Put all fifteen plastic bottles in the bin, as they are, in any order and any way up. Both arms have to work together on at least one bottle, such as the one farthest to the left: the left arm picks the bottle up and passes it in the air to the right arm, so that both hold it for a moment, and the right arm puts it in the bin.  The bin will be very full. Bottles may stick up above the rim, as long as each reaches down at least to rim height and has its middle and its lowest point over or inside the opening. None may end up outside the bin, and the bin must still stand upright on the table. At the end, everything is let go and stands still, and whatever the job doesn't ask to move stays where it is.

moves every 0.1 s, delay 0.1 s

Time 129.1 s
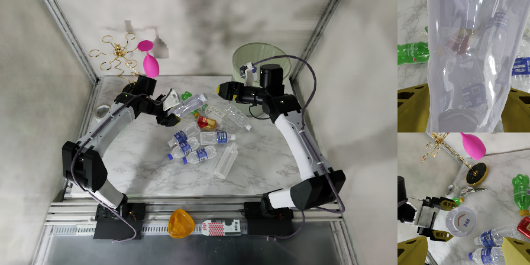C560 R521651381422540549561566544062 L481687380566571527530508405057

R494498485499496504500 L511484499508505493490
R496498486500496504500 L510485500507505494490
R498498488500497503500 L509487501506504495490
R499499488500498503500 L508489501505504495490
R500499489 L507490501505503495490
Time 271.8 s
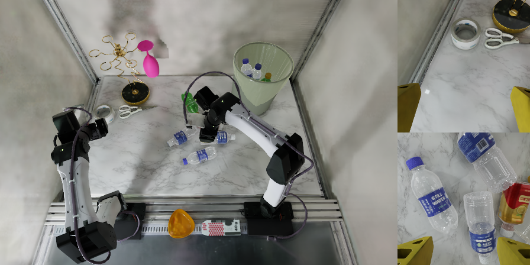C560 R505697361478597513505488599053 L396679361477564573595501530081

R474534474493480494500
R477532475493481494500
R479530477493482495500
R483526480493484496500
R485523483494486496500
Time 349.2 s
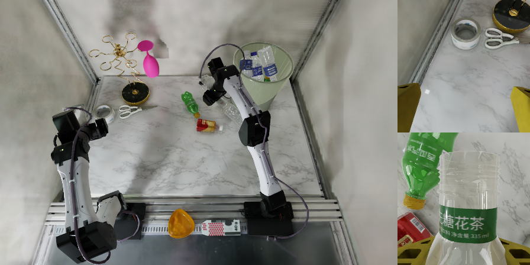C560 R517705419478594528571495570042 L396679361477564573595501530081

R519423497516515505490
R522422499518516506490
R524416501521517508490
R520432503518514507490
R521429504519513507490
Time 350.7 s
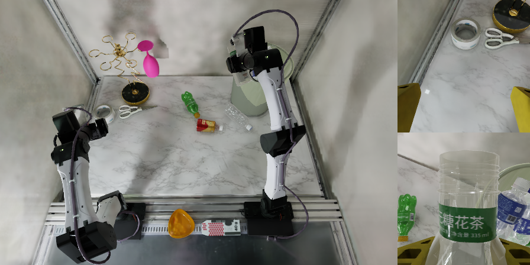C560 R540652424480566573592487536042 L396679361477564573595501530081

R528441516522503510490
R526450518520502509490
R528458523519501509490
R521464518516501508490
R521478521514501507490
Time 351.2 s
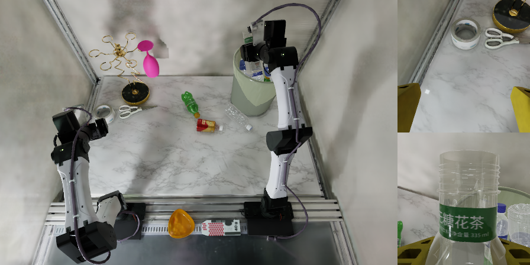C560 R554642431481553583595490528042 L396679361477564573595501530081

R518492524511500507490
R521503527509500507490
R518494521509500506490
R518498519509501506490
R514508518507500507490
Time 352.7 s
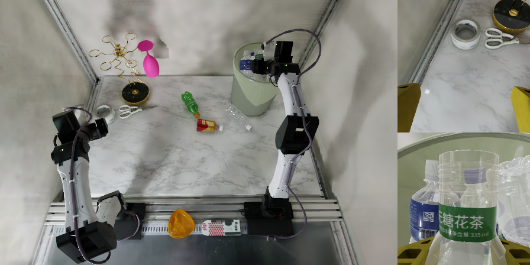C560 R569674442479559578597504523042 L396679361477564573595501530081

R500470496511500502490
R500471496510500502490
R500472495510500502490
R500470495510500502490
R500467496511500502490
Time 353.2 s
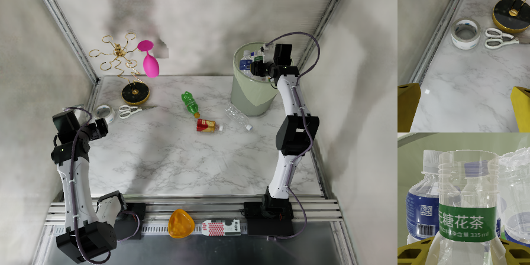C560 R569677441478559577597505523042 L396679361477564573595501530081

R500463496511500502490
R500463496511500502490
R500463496511500502490
R500463496511500502490
R500464497511500501490
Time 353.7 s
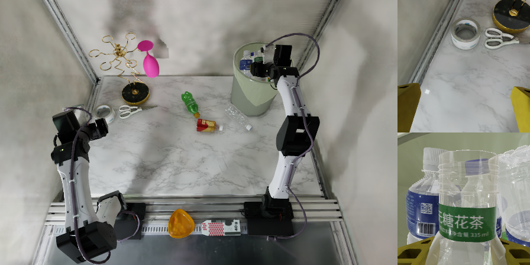C560 R569676441478558578597505523042 L396679361477564573595501530081

R501472499509500501490
R500485500505500500490
hold
R500508501
R500509501
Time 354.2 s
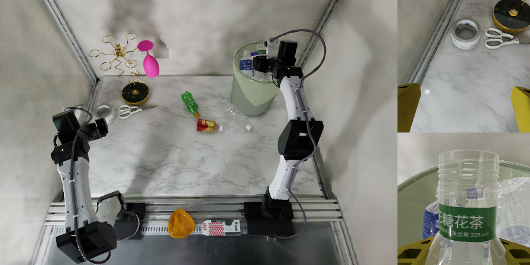C560 R569666440477550584597504524042 L396679361477564573595501530081

R500508501
R500507501
R500507501
R500507501
R500507501
R500507501
R500507501
R500506501498500500514
R500506501498500500514
R500506501498500500510
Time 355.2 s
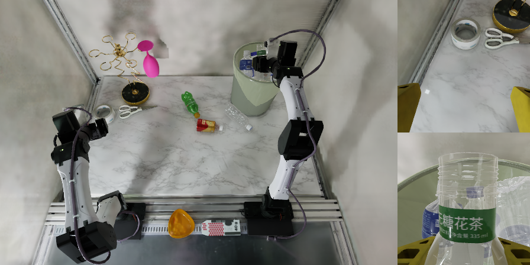C560 R569666440477550584597504524049 L396679361477564573595501530081

R500506501
R500504500
hold
R503495489498501500500
R505490480496501500500
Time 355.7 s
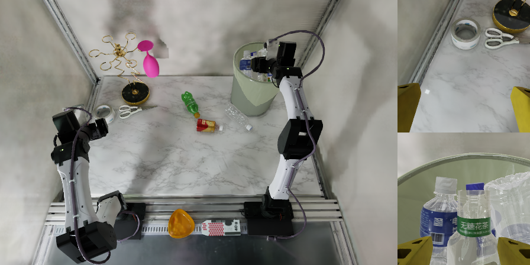C560 R569668440477551583597504524054 L396679361477564573595501530081

R507475465494505499500
R509457451493508498500
R508437440494512497500
R506437452499510497500
R505438450498512497500
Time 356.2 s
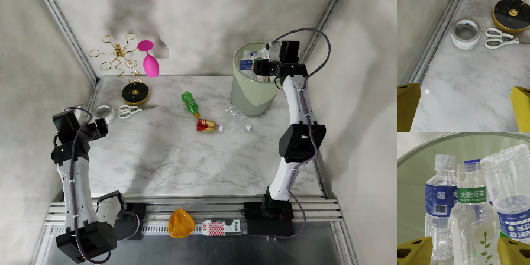C560 R571664430483561577598506518054 L396679361477564573595501530081

R500452448494513496500
R498458444490515496500
R498463449492514497500
R502469455494512497500
R505487469494509498500
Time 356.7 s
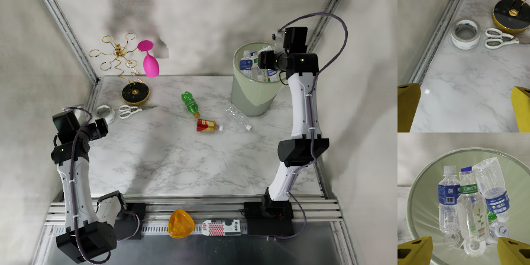C560 R570645416494564577600502505054 L396679361477564573595501530081

R505496479495507498500
R504499487497505499500
R502498491499503499500
R501496493
R500495494
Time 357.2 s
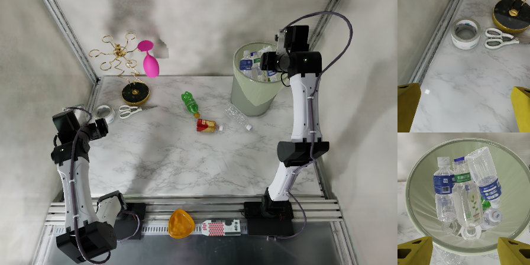C560 R571644411499568574600501500054 L396679361477564573595501530081

R500495494
R500495494
R501495495
R501495495
R500495496
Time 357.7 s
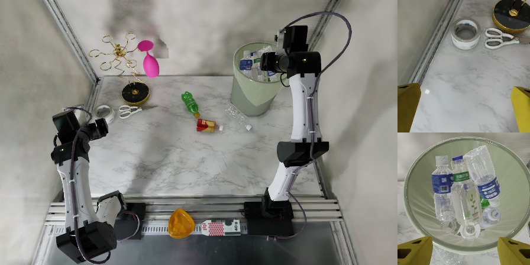C560 R571644410501568573600501498054 L396679361477564573595501530081

R500496497
R500498500
hold
hold
hold
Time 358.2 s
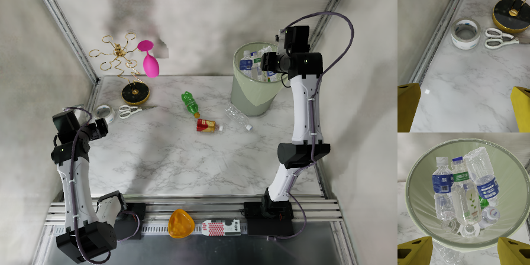C560 R571643409501567574600501498054 L396679361477564573595501530081

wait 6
R492505498498496497525
R484509495497491494525
R473517489494486492514
R467520484493483489500
R471512484496484490500
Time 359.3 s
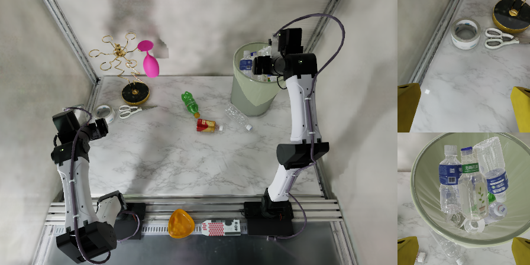C560 R564650407497573569600497508078 L396679361477564573595501530081

R472509482496484490500
R472511482496483490500
R474513482496484491500
R471519481494483490500
R471519482494482490500
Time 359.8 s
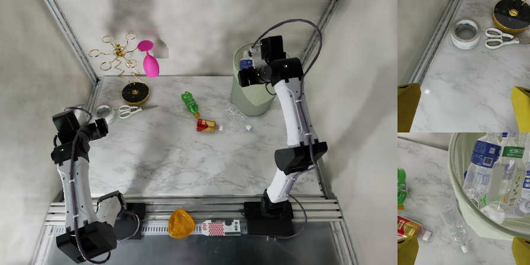C560 R551656402490578562595489529078 L396679361477564573595501530081

R474516484495483491500
R474520485495482491500
R474525485494481491500
R476522487494482492500
R475523490494481493500
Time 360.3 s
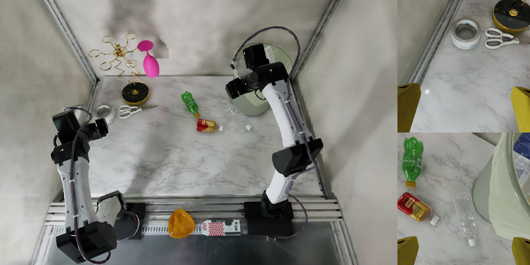C560 R541665397487584553587484547078 L396679361477564573595501530081

R474527493493480493500
R477532495492482494500
R474542496489480493500
R473549498488479493500
R475545499488481494500
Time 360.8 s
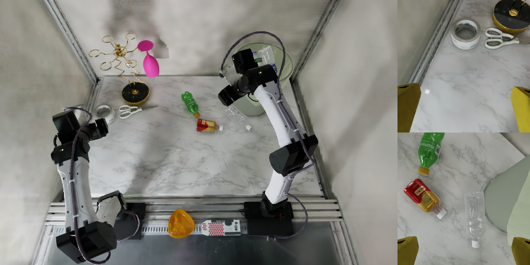C560 R533672395484587546575480563078 L396679361477564573595501530081

R474546498488480494500
R473546498488479494500
R476541497489480495500
R475542497489479495500
R475542497489479495500
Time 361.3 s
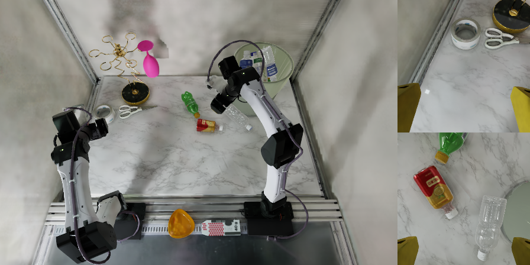C560 R525687395483593532559484579078 L396679361477564573595501530081

R477536497490481495500
R476538496489480495500
R476539494488479495500
R479536493488480496500
R482536490488481496500
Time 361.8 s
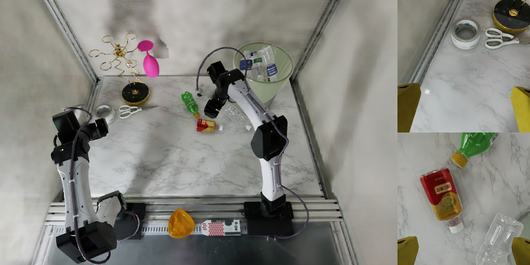C560 R517700398484596522541487590078 L396679361477564573595501530081

R485533488488483496500
R487528488489484496500
R488525488489486497500
R491523487489488497500
R493521486490490498500
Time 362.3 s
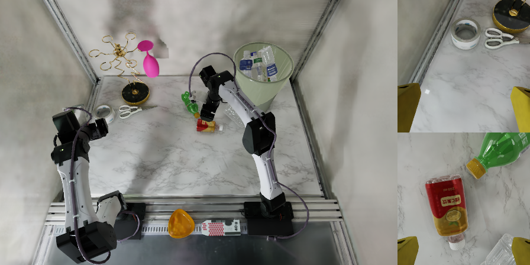C560 R511709398485598514525491596078 L396679361477564573595501530081

R495520486490491498500
R495519486490492498500
R494520487490492498500
R494520487490493498500
R495518486491493498500
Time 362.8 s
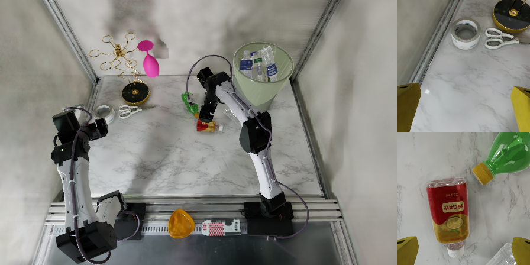C560 R509713398486598510519493598078 L396679361477564573595501530081

R496515486491495498500
R498512486491495499500
R499512487492496499500
R500512486491496499500
R500512486491497499500
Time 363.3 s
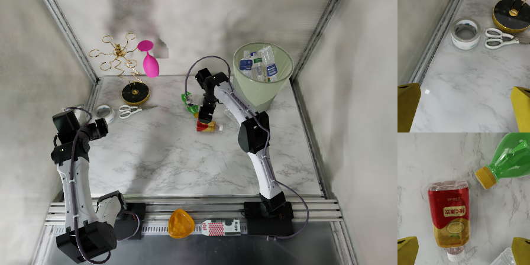C560 R508713398486599509517493598078 L396679361477564573595501530081

R500511488492497499500
R500507491495498499500
R500502494
R499498497
R499498499
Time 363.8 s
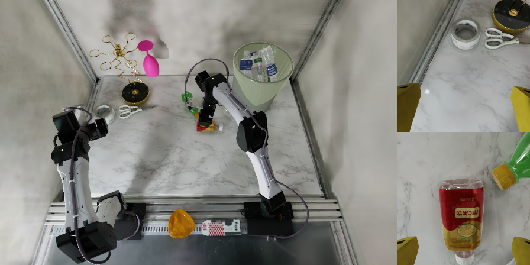C560 R508717395487599502514500599078 L396679361477564573595501530081

hold
hold
hold
R501498501
R501498501
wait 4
R498513501
R496527501500499500500
R494536502
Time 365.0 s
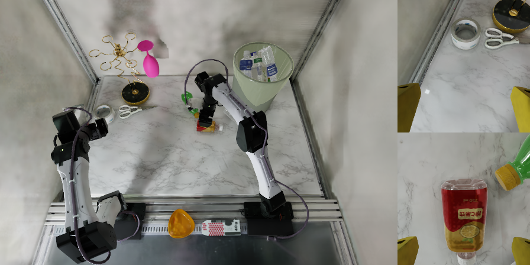C560 R509719394488599500514502599078 L396679361477564573595501530081

R491527506503498502500
R489523509505498503500
R490522509505498503500
R491521507504498502500
R491518507503498502500
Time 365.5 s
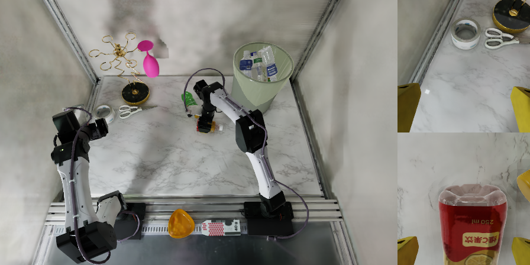C560 R508729393489599499512503599078 L396679361477564573595501530081

R492516507503499502500
R494518506
R495521503
R495520503
R495522502
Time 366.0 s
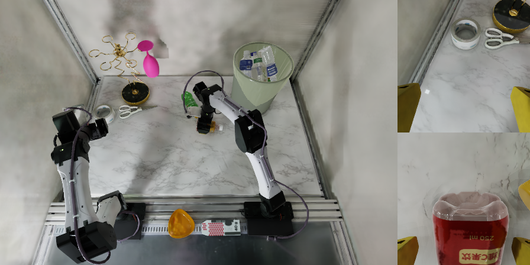C560 R507732393488599500511501599078 L396679361477564573595501530081

R496521502500499500500
R497520502
R498518501
R498518501
R498517501
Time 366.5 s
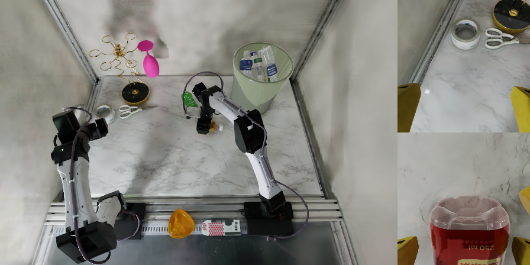C560 R506733394487599501511500599078 L396679361477564573595501530081

R498517500
R499515500
R499509500
R499503501
hold
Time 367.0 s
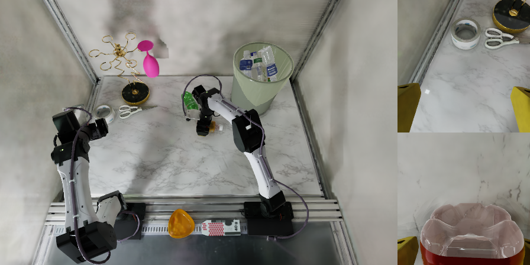C560 R506737394488599500511501599078 L396679361477564573595501530081

hold
hold
hold
R500499499500500500460
R500499499500500500460
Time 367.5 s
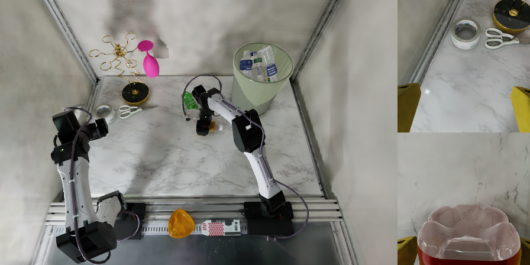C560 R505737394487599501510501599070 L396679361477564573595501530081

R500499500500500500476
R500499500500500500481
R500499500500500500481
R500499500501500500481
R504487494498500499490
R508476487495500497490
R508453491497503497490
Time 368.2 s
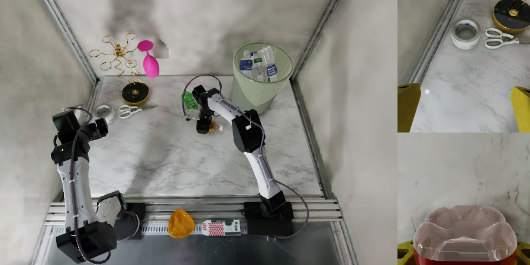C560 R506737394488599500510501599056 L396679361477564573595501530081

R508431495500505498490
R508420507508510501490
R512421511513515502490
R521423511516520502490
R524421515519524504490
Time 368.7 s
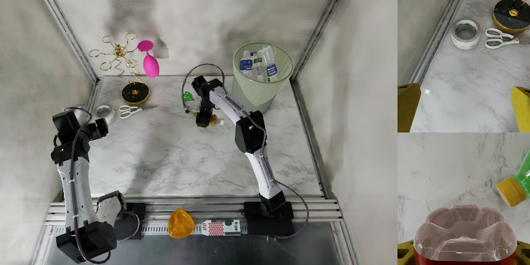C560 R506719396486599507517495598056 L396679361477564573595501530081

R529422516521526504490
R532428517521527505490
R535433520522528505490
R536435522523529505490
R537433522524529506490
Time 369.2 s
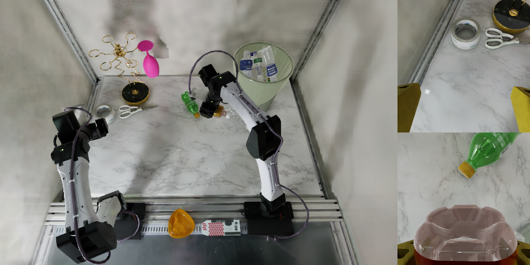C560 R512699397486596526538481590056 L396679361477564573595501530081

R537430522525529506490
R539427521525529507490
R542426521525530507490
R544425521525529507490
R535439517521523506490
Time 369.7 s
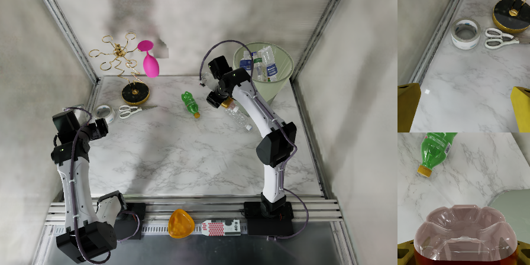C560 R523683402493588547562467571056 L396679361477564573595501530081

R535433518522523507490
R536424519524523508490
R531429517522519508490
R537426516523521508490
R542426517523522509490
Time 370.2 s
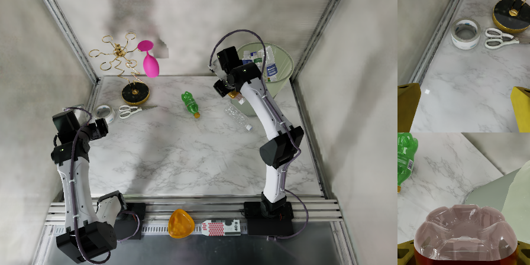C560 R531669408499580561575460553056 L396679361477564573595501530081

R536434514520519508490
R541431516521519508490
R545436521521519509490
R551435529523521511490
R554447533522521511490
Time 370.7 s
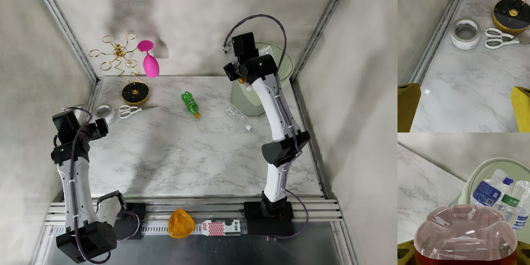C560 R541649414503565576586460531056 L396679361477564573595501530081

R550459533520519511490
R544464532519516511490
R531465525518512509490
R531466526518512510490
R534469527518512512490
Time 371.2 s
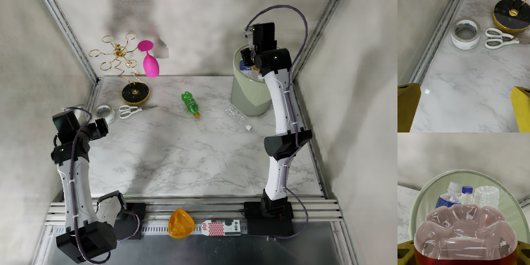C560 R557642424512556582593464511056 L396679361477564573595501530081

R541472532519513513490
R535475526516511511490
R533481524515511511490
R531487524514511511490
R535492526513511512490
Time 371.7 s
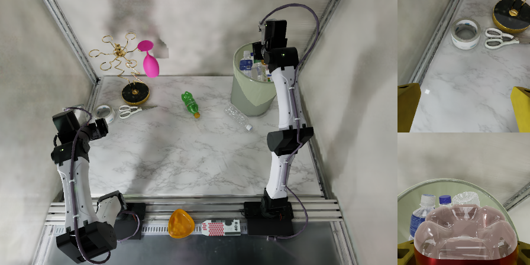C560 R569642432517551584596473496056 L396679361477564573595501530081

R533494523511510511490
R535503521509511510490
R532508517508510510490
R534511516508510510490
R530499512509509509490
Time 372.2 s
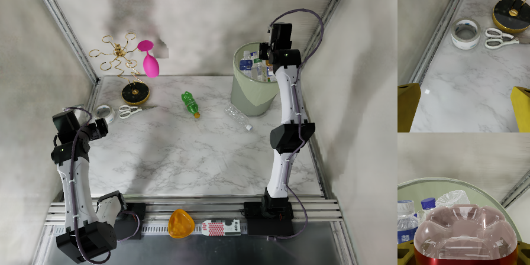C560 R579652438521554581597480488056 L396679361477564573595501530081

R527490509512508508490
R521489507513507506490
R519496505511506505490
R518484502513506504490
R518463501517506504490
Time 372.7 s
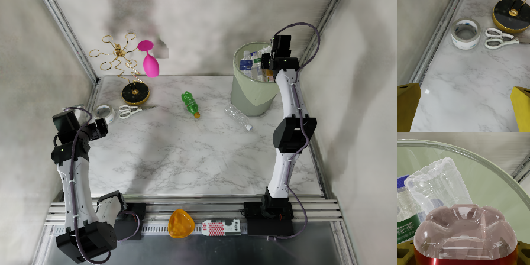C560 R585670440522562576597485484056 L396679361477564573595501530081

R515454500518505503490
R512455500517505502490
R510460499515504502490
R510463499514504502490
R510464499514504502490
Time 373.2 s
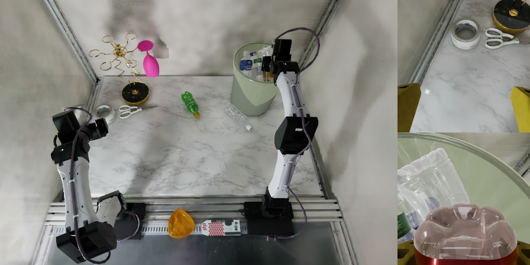C560 R587673441522560577597487482056 L396679361477564573595501530081

R510464498514504501490
R510465498513504501490
R510465498512504501490
R510465498511505501490
R510465498511505501490
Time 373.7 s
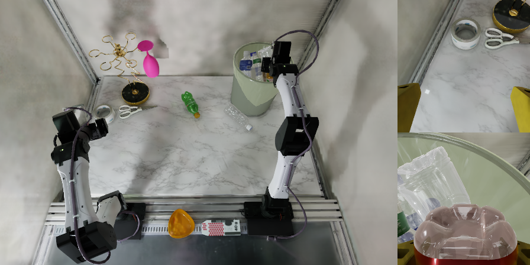C560 R587673441522558578598487482056 L396679361477564573595501530081

R510465497511504501490
R510465498511504501490
R510465498511504501490
R509467498510504501490
R508472498508503501490
R507481499506503500490
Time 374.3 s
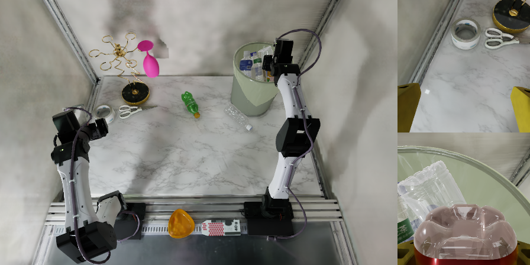C560 R588668440522554581597490480056 L396679361477564573595501530081

R504492501503502500490
R500500502
R499503501
R499504501
R499503501
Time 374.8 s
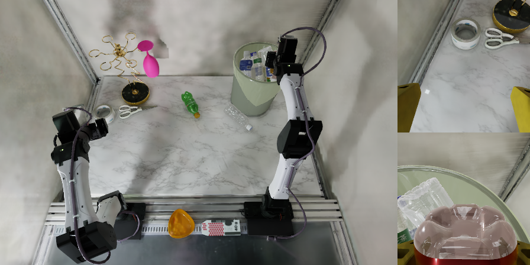C560 R590664440524551583597491477056 L396679361477564573595501530081

R499504501
R500503501
R500503501
R500503501
R499503501
R500503501
R500503501499500500514
R500503501499500500514
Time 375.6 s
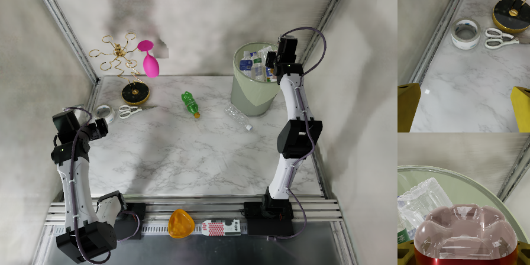C560 R590664440525550583597491477056 L396679361477564573595501530081

R500503501499500500511
R500503501
R500503501
R500503501
R497498492497499500500
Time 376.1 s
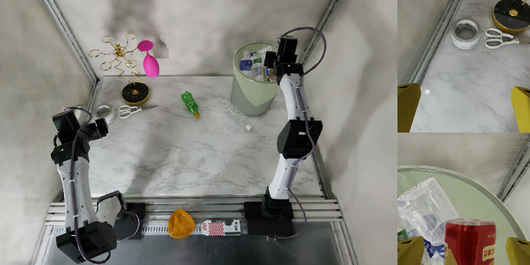C560 R590664440525550583597491477068 L396679361477564573595501530081

R494494482495499500500
R486485467492497502500
R477473453491494504500
R470461446492492505500
R466454445494490506500
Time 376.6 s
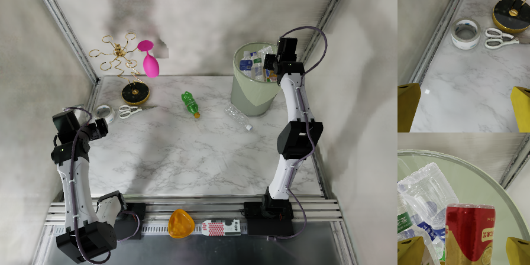C560 R587662433523558578597490479068 L396679361477564573595501530081

R467460448493490507500
R469476454491489507500
R471490459489490507500
R474497462489491507500
R476495465490492506500
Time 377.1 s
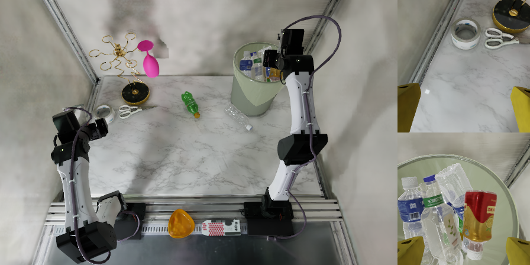C560 R580650422514561578599493487068 L396679361477564573595501530081

R479492469493492506500
R483492474495494505500
R481493474495493505500
R478489472495492505500
R480487475497493505500
